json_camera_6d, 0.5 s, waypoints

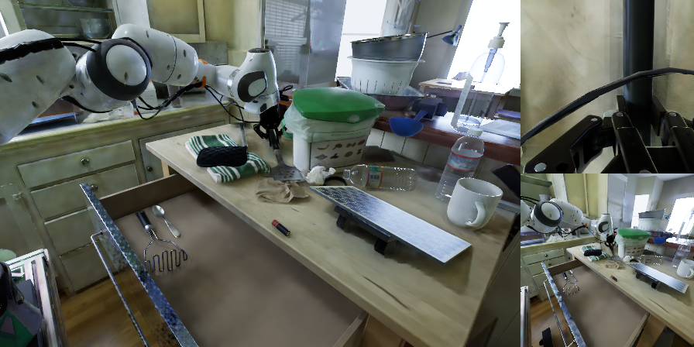R 53 -122 1036, 16 74 65, 98 -18 -4, 27. Camera 389, 2 -89 -46
{"arm": {"position": [0.053, -0.122, 1.036], "rotation": [-0.085, -0.651, 0.755, 0.983, -0.180, -0.045], "gripper": 0.027}}

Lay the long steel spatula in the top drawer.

{"arm": {"position": [0.035, -0.118, 1.024], "rotation": [-0.066, -0.649, 0.758, 0.988, -0.150, -0.043], "gripper": 0.000}}
